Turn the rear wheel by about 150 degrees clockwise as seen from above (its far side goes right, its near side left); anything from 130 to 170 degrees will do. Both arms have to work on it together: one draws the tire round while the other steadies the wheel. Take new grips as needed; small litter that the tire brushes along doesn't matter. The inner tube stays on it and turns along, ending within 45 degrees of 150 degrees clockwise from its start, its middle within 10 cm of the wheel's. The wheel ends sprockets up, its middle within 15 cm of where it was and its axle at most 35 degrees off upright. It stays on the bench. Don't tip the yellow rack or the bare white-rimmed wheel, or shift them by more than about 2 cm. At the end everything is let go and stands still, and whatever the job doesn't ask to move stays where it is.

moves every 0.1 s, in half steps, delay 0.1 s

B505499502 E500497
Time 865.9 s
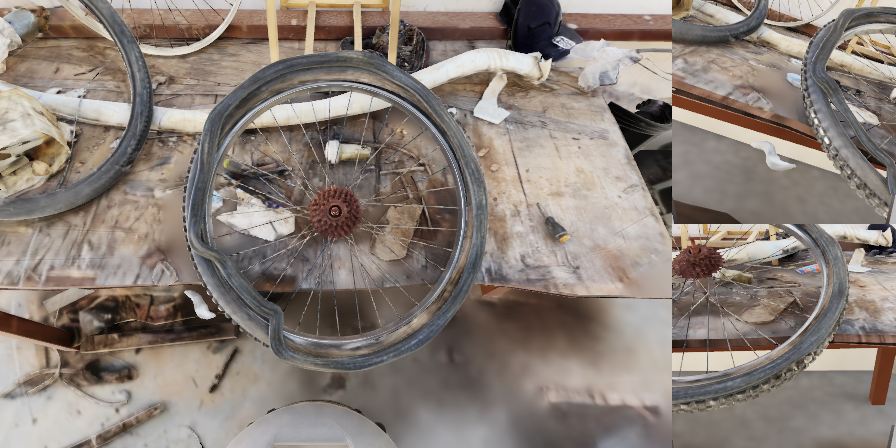C565 R548652201502538592600499498119e527607040 L419651202500536593596473510119e433608040 E500533

B510498502
B515497502
B519496502
B521496502
B521495502
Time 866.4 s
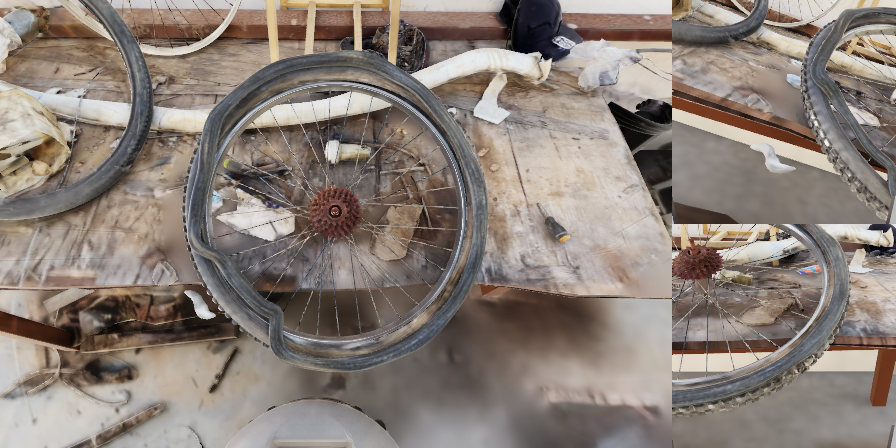C565 R548652205502538592600499498119e528607043 L419651205500536593596473511119e434609043 E500533

B522495502
B522494502
B522494503
B522494503
B522494503
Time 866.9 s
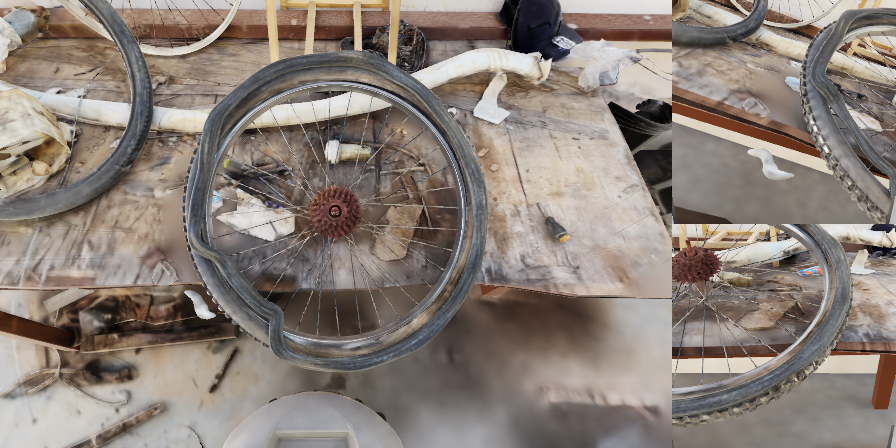C565 R549652211501538592600499499119e529607049 L420651210499536593596473511119e435609049 E500533

B522494502
B522494502
B522494502
B522494502
B521494503
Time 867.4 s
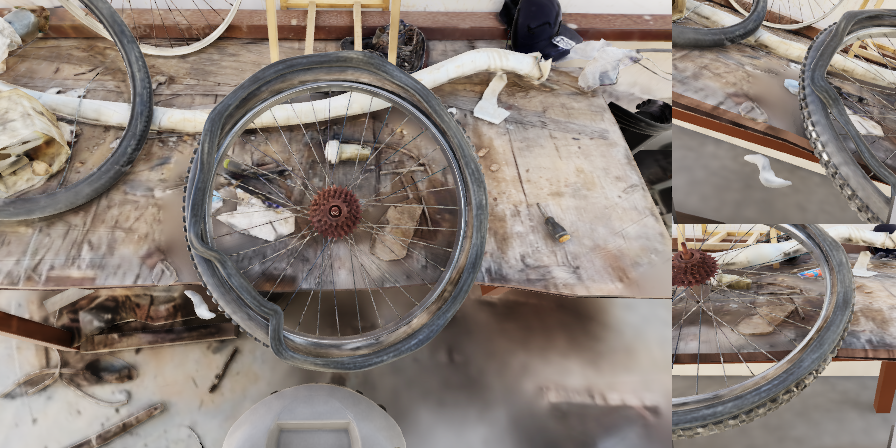C565 R550652217501538592600499499119e531607055 L420651216499536593596473512119e437609054 E500533

B521494503
B521494503
B522494502
B522494502
B522494502
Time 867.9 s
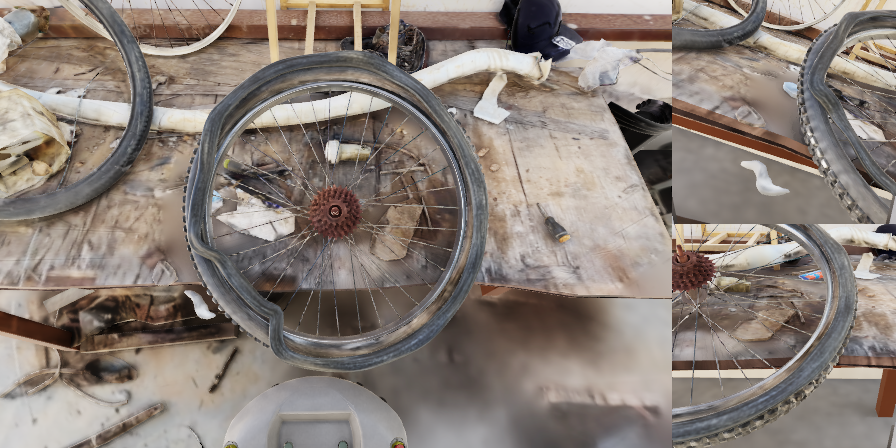C565 R551652224500538592600499500119e533607061 L421651222498536593595473512119e439609060 E500533

B522494503
B522494503
B522494503
B522494502
B522494502
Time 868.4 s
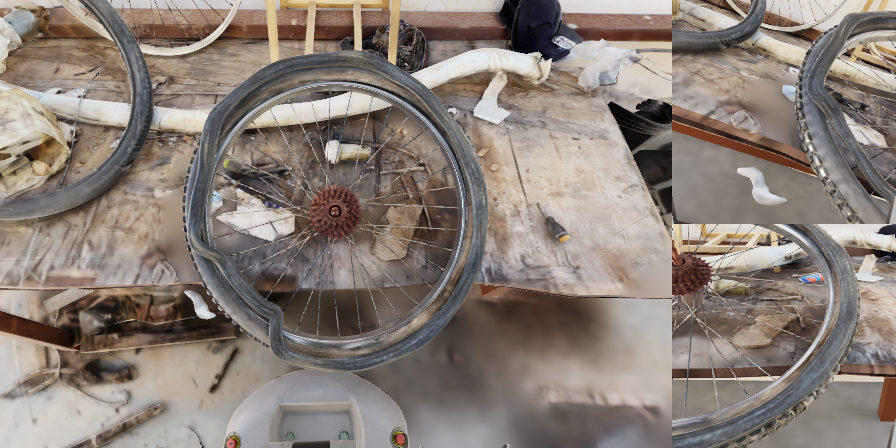C565 R551652230500538592600499501119e535607068 L422651227498536593595473513119e441609066 E500533

B522494502
B522494503
B522494503
B522495502
B521495502
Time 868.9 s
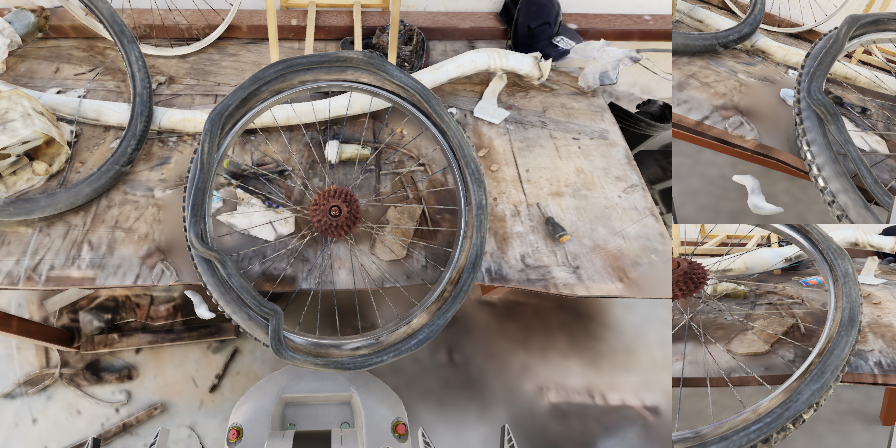C565 R552652236499538592600499501119e536607074 L423651233497536593595473513119e442609071 E500533

B521494502
B521494503
B522494503
B522494503
B522494502
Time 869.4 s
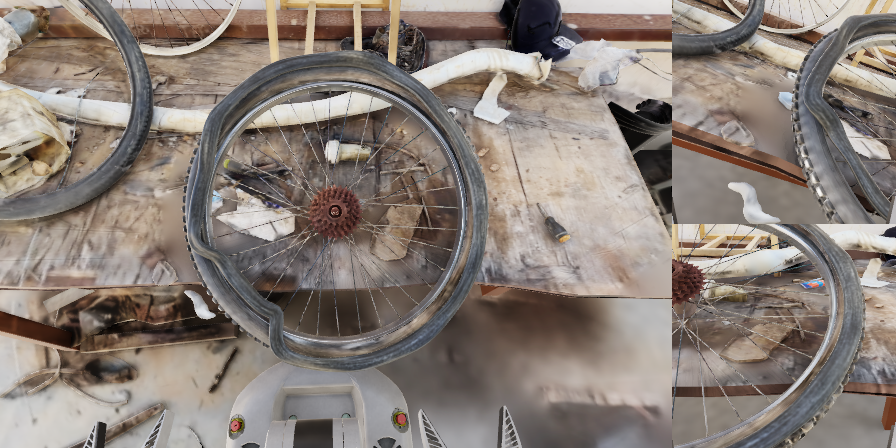C565 R553652243499538592600499502119e538607080 L424651238497536593595473514119e444609077 E500533

B522494502
B522494502
B522494503
B522494503
B522494503
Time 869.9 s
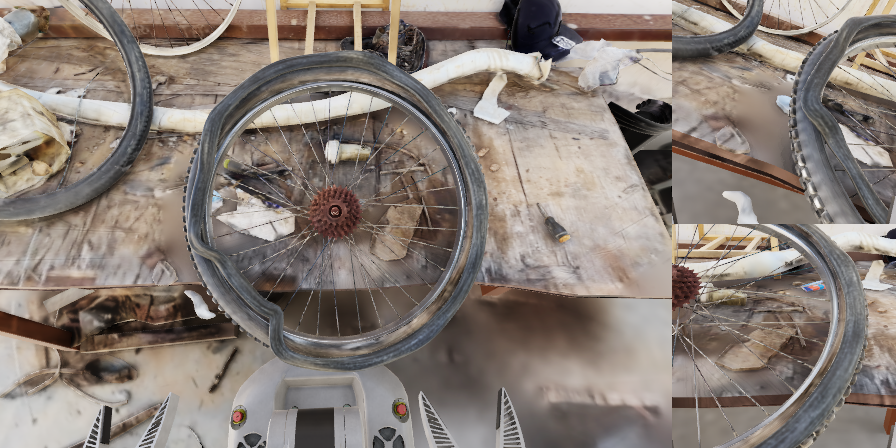C565 R554652249498538592600499502119e540607086 L424651244496536593595473514119e445609083 E500533

B522494502
B522494502
B522494502
B521494502
B521494503
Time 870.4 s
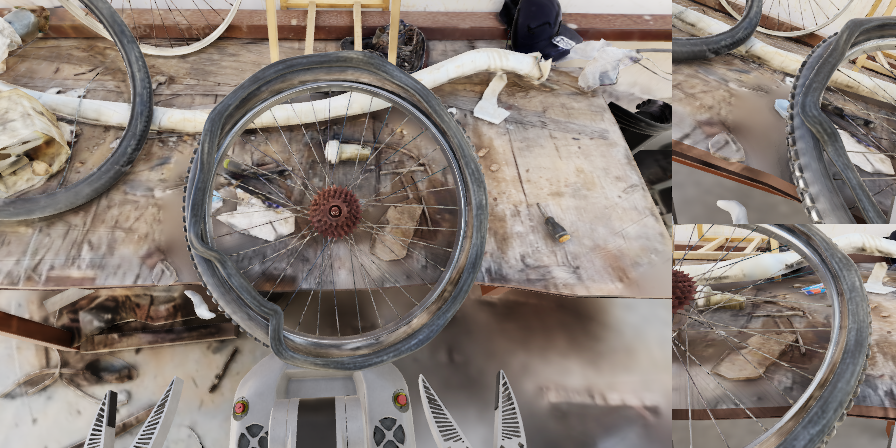C565 R554652256498538592600499503119e541607093 L425651250496536593595473515119e447609089 E500533

B521494503
B522494502
B522494502
B522494502
B522494503
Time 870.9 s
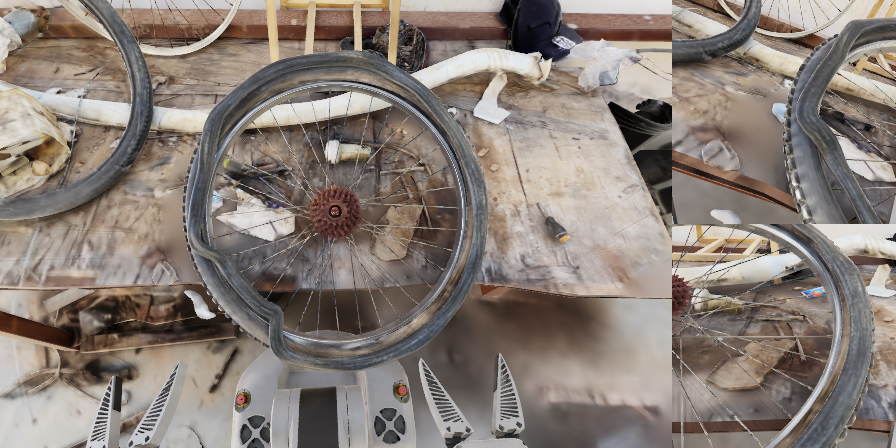C565 R555652262497538592600499503119e543607099 L426651255495536593595473515119e449609094 E500533

B522494503
B522494503
B522494502
B522494502
B522494502
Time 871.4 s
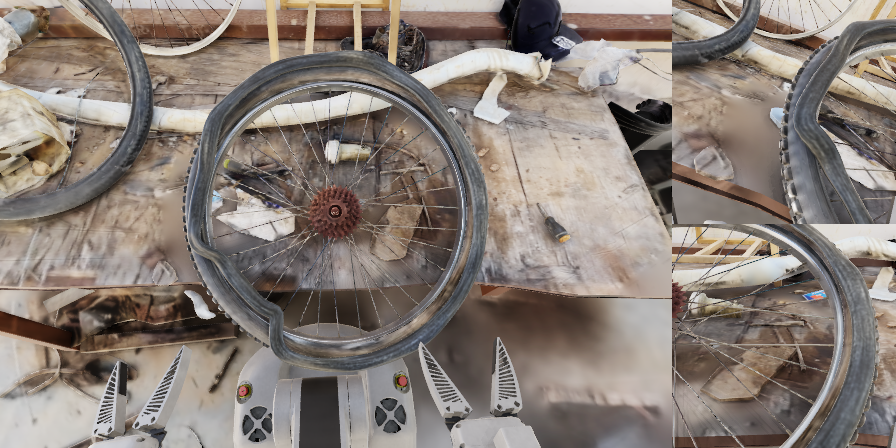C565 R555652268497538592600499504119e544607105 L426651261495536593595473516119e450609100 E500533

B522494503
B521494503
B521494503
B521494502
B521494502
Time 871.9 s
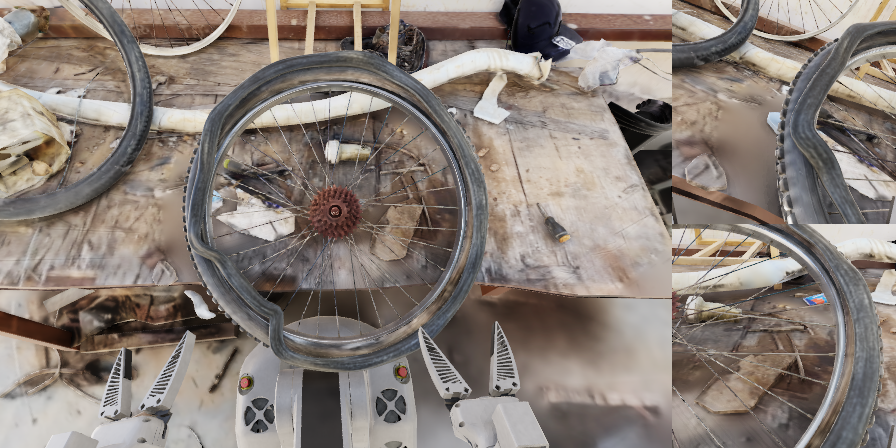C565 R556652274496538592600499505119e546607112 L427651267494536593595473517119e452609106 E500533

B522494502
B522494503
B522494503
B522494502
B522494502
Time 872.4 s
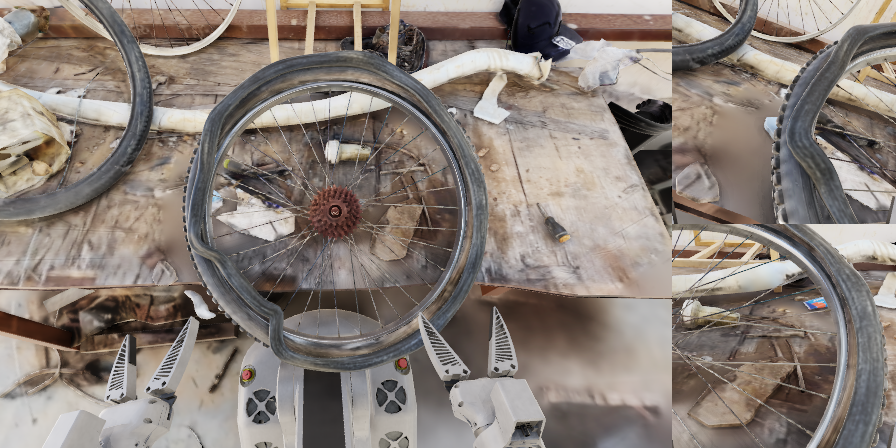C565 R556652281496538592600499505119e547607118 L427651272494536593595473517119e453609112 E500533

B522494503
B522494503
B522494502
B522494502
B521494503
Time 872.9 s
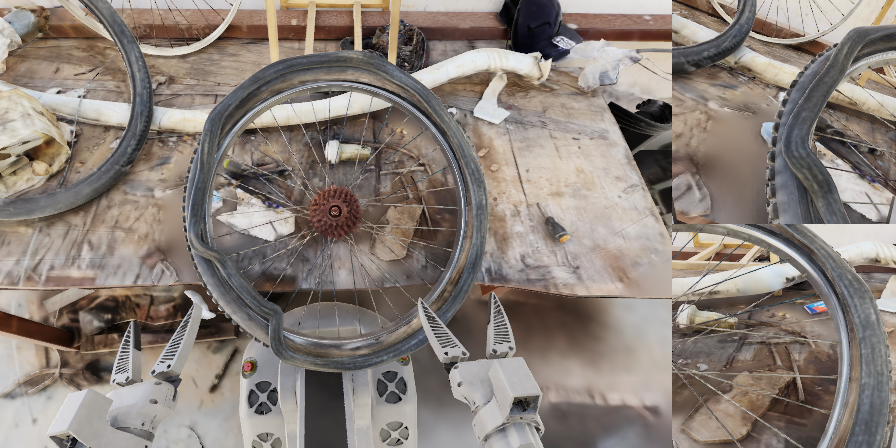C565 R557652287495538592600499506119e548607124 L428651278493536593595473518119e455609117 E500533

B521494503
B516495502
B512496501
B507497500
hold
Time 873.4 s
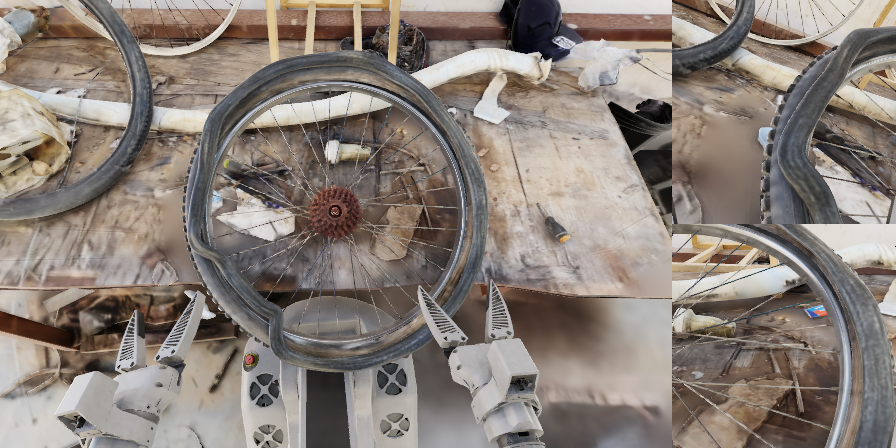C565 R557652292495538592600499506119e550608129 L428651282493536593595473518119e455609121 E500533

hold
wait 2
R503490508498496500500 L508496501502504502500
R507482519498494500500 L516492503504510504500
R507468533496490502500 L529486508507516509500e433490485
R509462543494488502500 L537482513509520513500e415490485
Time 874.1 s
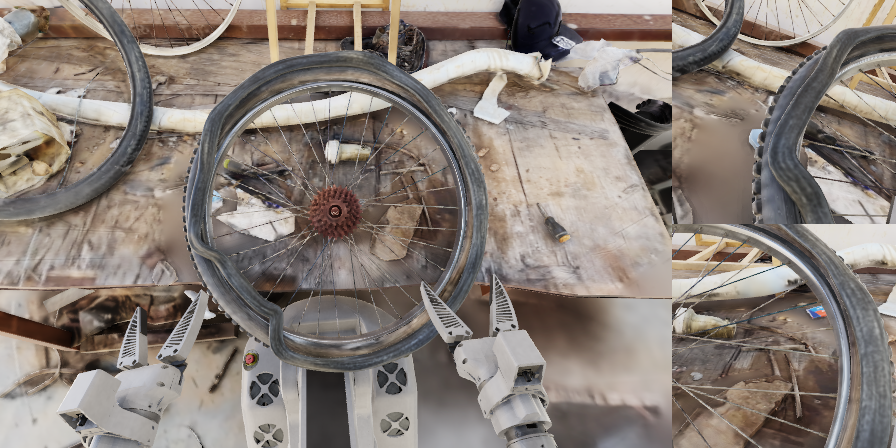C565 R560650296490542590599500511119e555620142 L432649284498533594597477510119e449608121 E500533

R510452555496486502500 L549482514511528515500
R509450561496484504500 L553482516513530515500
R512446573494482504500 L555482518513530515500
R513442585494478504500e664566713 L553482520513528517500
R516448579498482502500e689496651 L553482520513530517500
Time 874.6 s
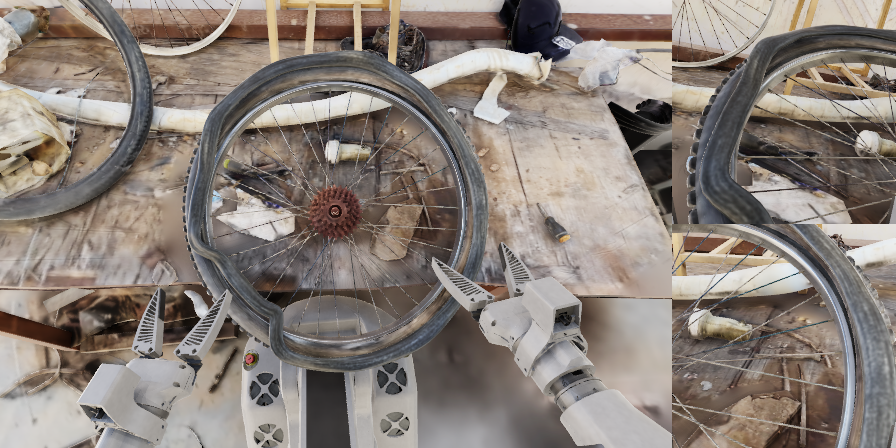C565 R561641308477547585597504524119e571641172 L443646287515526595598488487119e435610122 E500533

R527464568494484500500e686456605 L553482520513530515500e436522525
R532464571492484499500e666442606 L552484522513530515500e435524531
R536462575492484497500e638436603 L552484522513530517500
R541464594492482497500 L552486522515530517500
R530472605490476501500 L552488522515530517500
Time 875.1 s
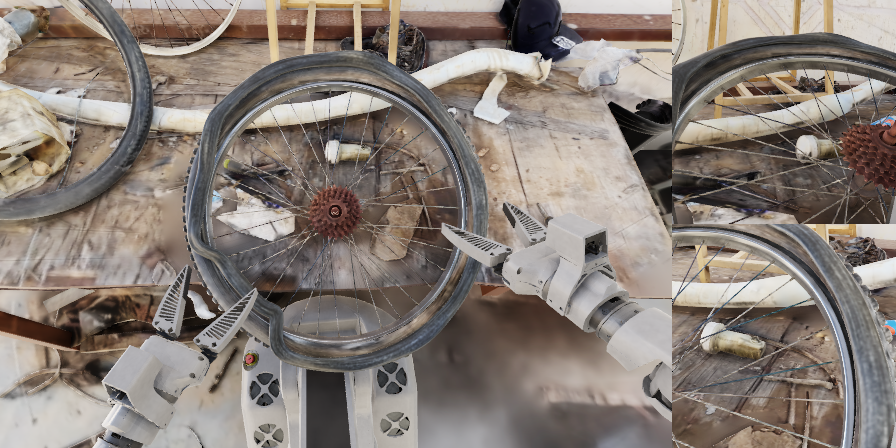C565 R565637324464553577592508538119e602631198 L455643292536520591593504462119e421616130 E500533

R535476617490476501500e603374590 L550490524513528517500
R537482619490476499500e587360587 L550490524513528517500
R537492611492480497500 L552492524515530515500
R542486606494484498500 L554492524515530515500
R535480593498486500500 L552494526513530517500
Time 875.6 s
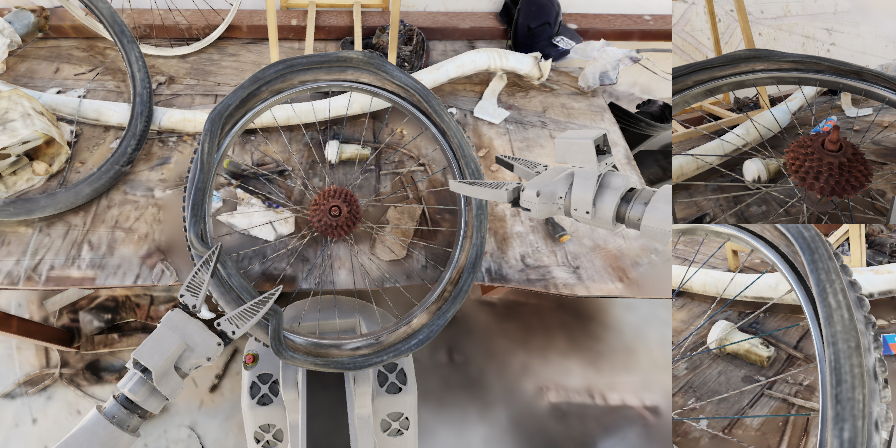C565 R569641348448562559582516555119e619608221 L467642297555516582579520442119e409622143 E500533

R537462591502490498500e487462593 L552496526513530517500
R529456585504490500500e468496596 L544496524513526515500
R508458577504490504500 L538496521511522513500
R503462564504494504500 L529498516509518511500
R502472550504494504500 L521498512507514509500
